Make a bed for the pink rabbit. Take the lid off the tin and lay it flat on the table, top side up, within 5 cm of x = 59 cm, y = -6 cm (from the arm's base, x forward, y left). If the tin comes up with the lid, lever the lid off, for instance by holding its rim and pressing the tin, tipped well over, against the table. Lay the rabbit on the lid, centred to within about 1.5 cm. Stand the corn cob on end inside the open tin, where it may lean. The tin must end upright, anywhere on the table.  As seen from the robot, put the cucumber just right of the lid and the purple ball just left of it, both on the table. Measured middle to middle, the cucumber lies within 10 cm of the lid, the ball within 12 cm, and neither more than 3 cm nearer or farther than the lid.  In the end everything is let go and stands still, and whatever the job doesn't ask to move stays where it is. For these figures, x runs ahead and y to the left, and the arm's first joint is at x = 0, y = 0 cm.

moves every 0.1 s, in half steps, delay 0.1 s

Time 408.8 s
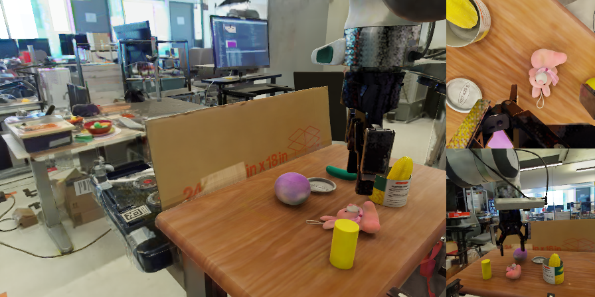C519 R553553351500600500478500403072e601403289

hold
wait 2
R498520501
R498538501500502500500
R498556501
R498566501
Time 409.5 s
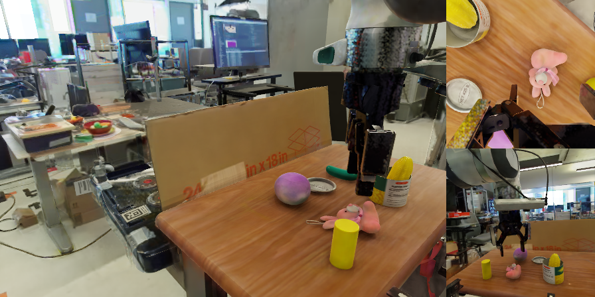C519 R553555351499600501477500403072e600404290

R498568504
R496562505
R494552509
R492544510
R491538511
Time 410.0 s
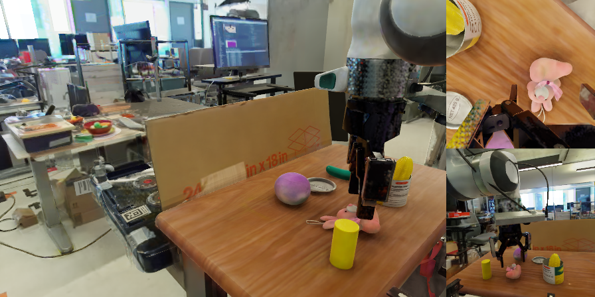C519 R554563350500600500477500403072e597407294

R489532512
R489532512
R489532512
R491532511
R491528511
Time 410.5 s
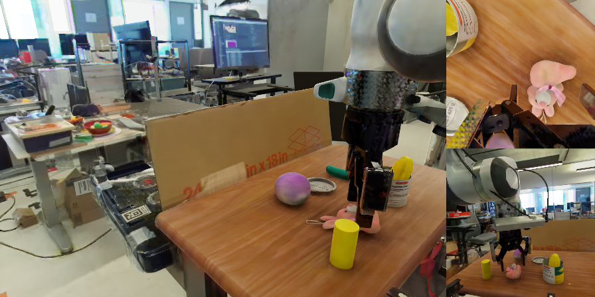C519 R553567350499600501477500403072e595409296

R491524511
R491520511
R491516511
R492514510
R496512508
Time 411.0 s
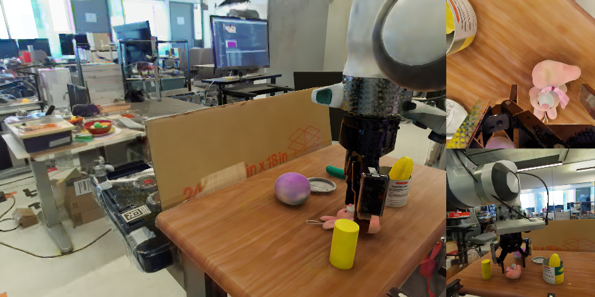C519 R553568351500600500477500403072e594411298

R498506504
hold
hold
R502496499
R502496499
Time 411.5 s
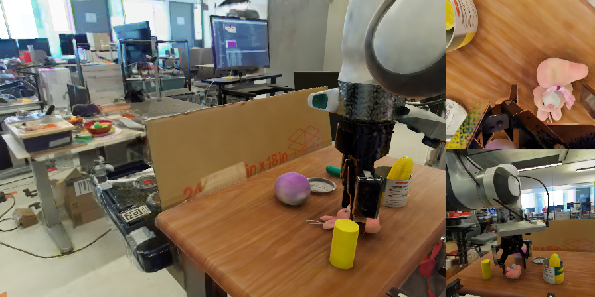C519 R552570352500600500477500403072e593412299

R502496499
R502496499
R501496497
R501496497
R501496497
R501496497
R501496497500502500460
R502496499500502500460
R502496499500502500460
R502498496499502498460
R502498496499502498460
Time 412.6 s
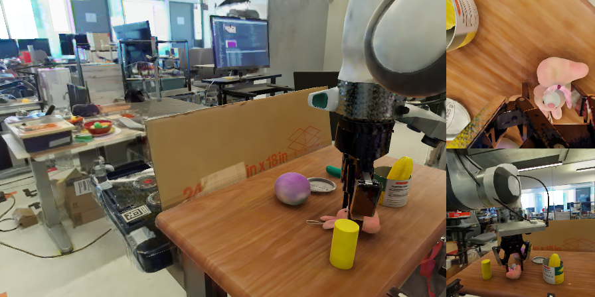C519 R552570352500600500477500403040e593412299

R502500496499500498461
R502500496499500498470
R502500496499500498476
R502500496499500498476
R502500496499500498476
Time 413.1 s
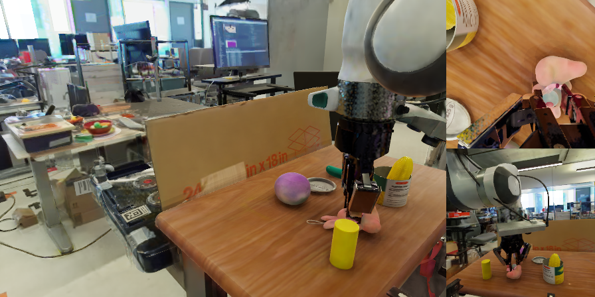C519 R552570352500600500477500403025e593412299

hold
hold
hold
hold
R501474502500502500490
R502448503500504500490
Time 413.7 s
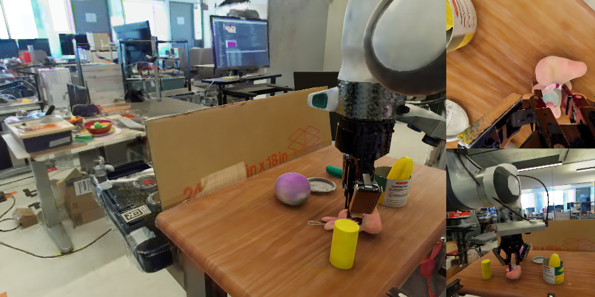C519 R552569351500600499476499403025e594411298

R501418526503508501490
R503398547503510501490
R504416570503512501490
R503442588502512499490
R502470601500512500490
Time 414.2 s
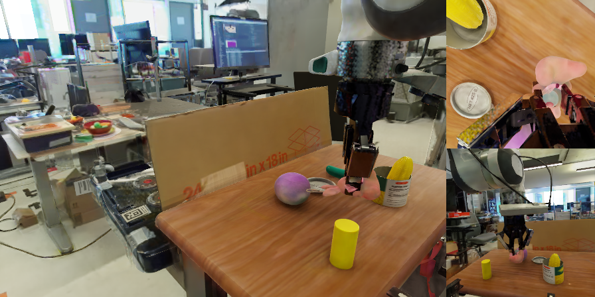C519 R552554358500600500470500405025e599406294

R501494582499508498490
R500508585499508498490
R496518583499508498490
R494520582499508498490
R493520578500506500490
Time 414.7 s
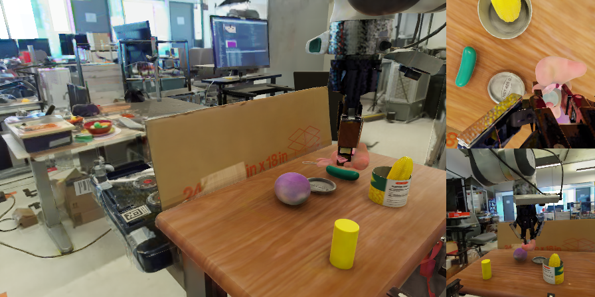C519 R553550371500600501465501406025e600407296

R493520571498506501490
R492520552
R493520546
R494520541
R493518539498502501490
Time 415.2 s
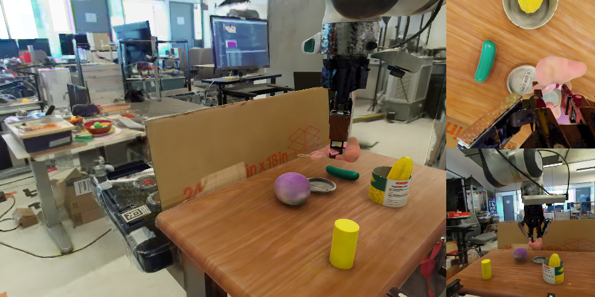C519 R553550378500600501462501408025e598410299

R493518539
R496518539
R496518539498502501490
R496518537
R497518531
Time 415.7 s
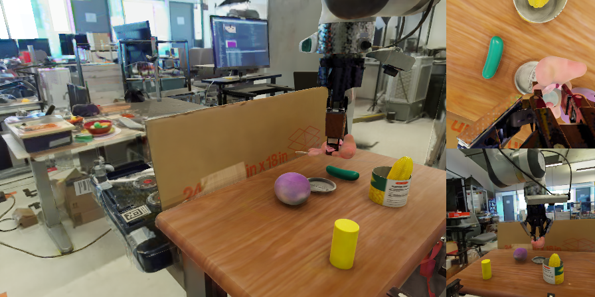C519 R553550382500600500460501408025e598411301

R495520525
R496520522
R496520519
R497518517
R498512511
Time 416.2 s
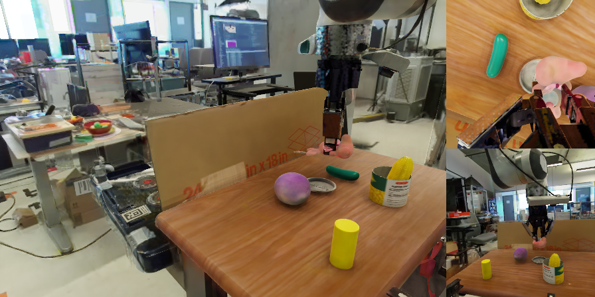C519 R553552384500600500460500409025e597413303

R497506507
hold
R496496498
R498494497
R499496496
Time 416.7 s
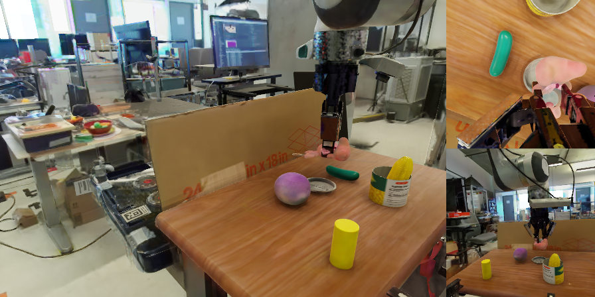C519 R552553386500600500460500408025e596414305

R502496496
R502496496
R502496496
R502496496
R502496496
R502496496
R504514495
R505532497
R505548497
R503558501
R499560506
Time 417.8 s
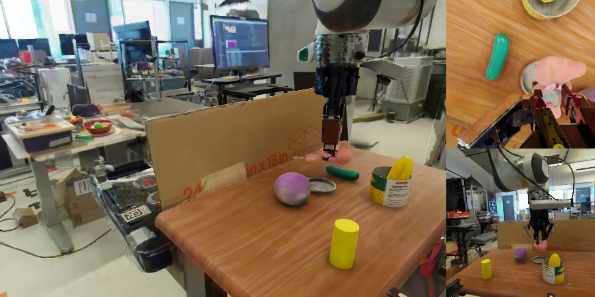C519 R553555384500600498460499408025e596415305

R496556508
R495548511
R494542512
R495536513
R493528515
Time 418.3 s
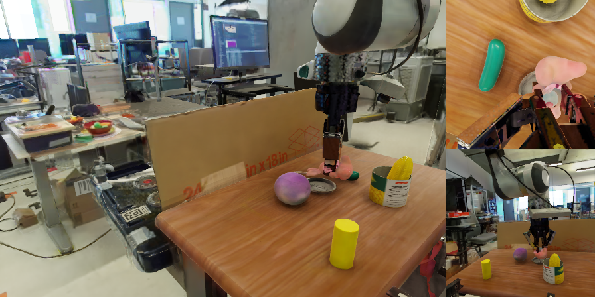C519 R554562383501600498460498408025e594418308

R493528515
R491530516
R491532516
R493528517
R493524517
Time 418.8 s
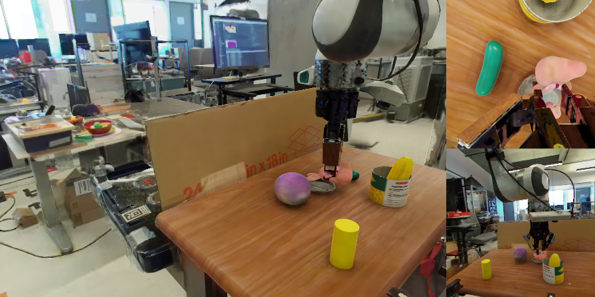C519 R554565383501600498460498408025e594419309

R493520517
R493516517
R491516516
R492514513
R496512508
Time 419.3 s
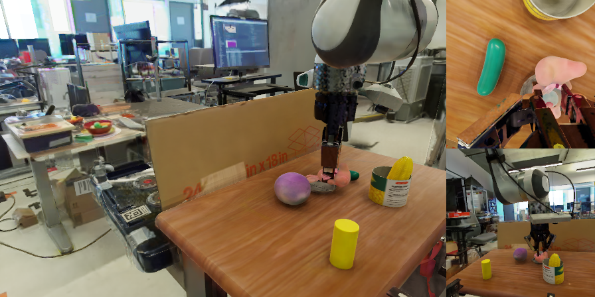C519 R553567385500600499460499408025e593420310

R496506505
R499502503
hold
hold
hold
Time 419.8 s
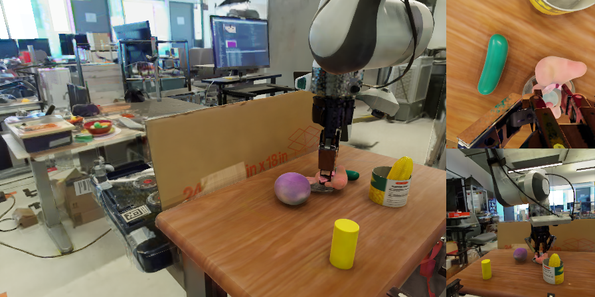C519 R553568385500600500460500408025e593422311

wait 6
R501498497500500500538
R501498497500500500538
R501498497500500500537
R501498497500500500529
R501498497500500500519
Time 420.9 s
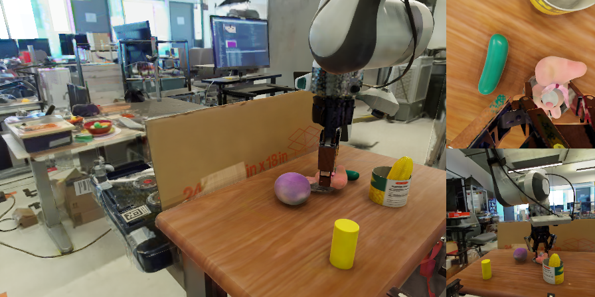C519 R553568385500600500460500408052e593422311

R501498497500500500510
hold
hold
hold
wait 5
R502474499
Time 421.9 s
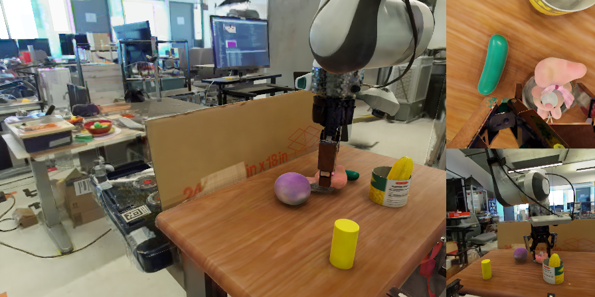C519 R553568385500600500460500408063e593421310

R500452500
R502410496500508500526
R506380491499516498526
R511368485498530497523
R515370480498542497513
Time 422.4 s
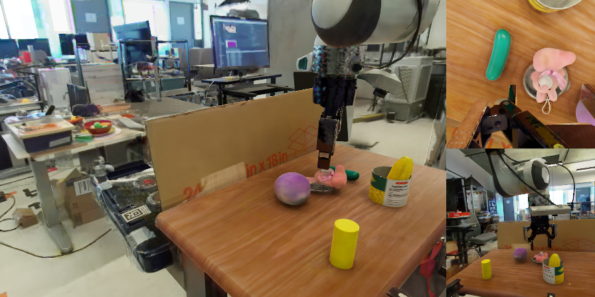C519 R552554386498600501456500410084e596415305

R517386476498550497500
R519402475497554495500
R518420477497552495500
R518430480497548495500
R515456487499534496500
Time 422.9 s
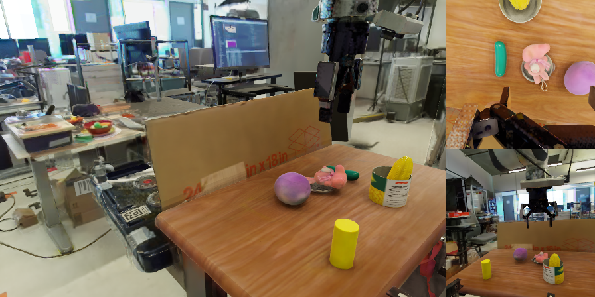C519 R553534383498600500431499427088e602406295

R513476491499520496500
R511494495498512494500
R511502498498508494500
R509504499498506494500
R508502502498506494500
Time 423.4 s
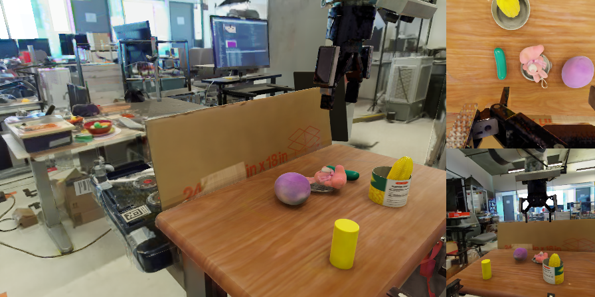C519 R554531382498600500426498433088e604403292

R507500503498504494500
R503500505
R500500507
R498498508
R498500508
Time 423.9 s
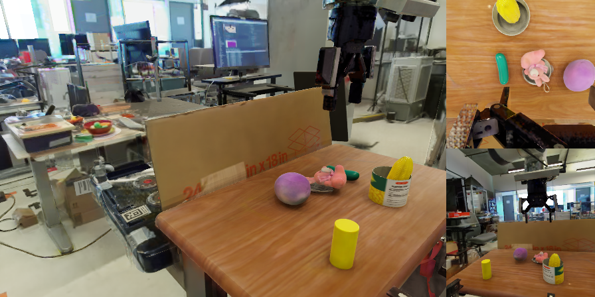C519 R555531381500600500425500434088e604403292

R497502507
R499504506
R498506504
R499504503
hold
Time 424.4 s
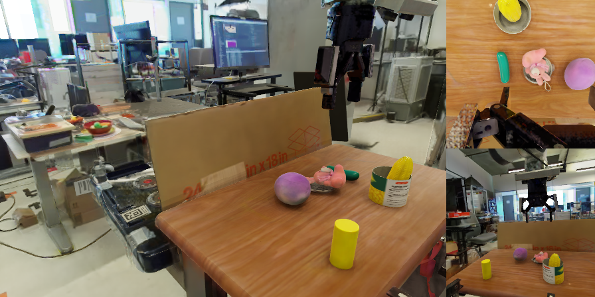C519 R555531382500600500425500434088e603404292

hold
hold
hold
hold
hold
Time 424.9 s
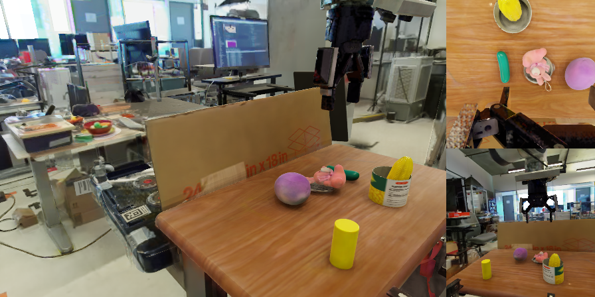C519 R555531382500600500425500434088e603404292

hold
hold
hold
hold
hold
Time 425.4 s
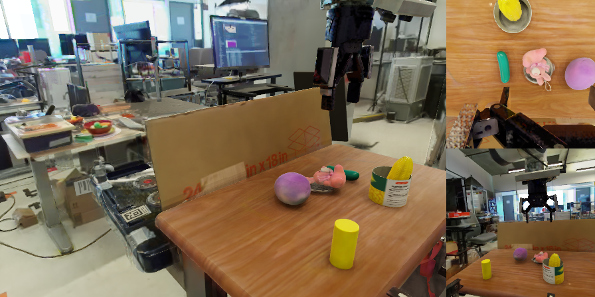C519 R555531382500600500425500434088e603404292

hold
hold
hold
hold
hold
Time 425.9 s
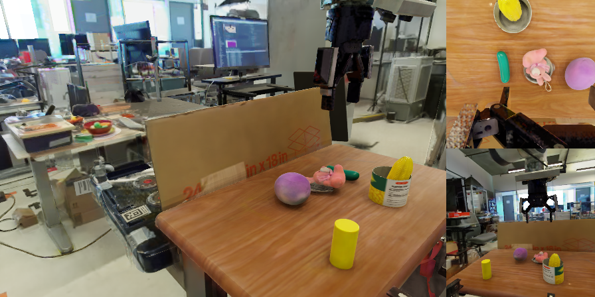C519 R555531382500600500425500434088e603404292

done
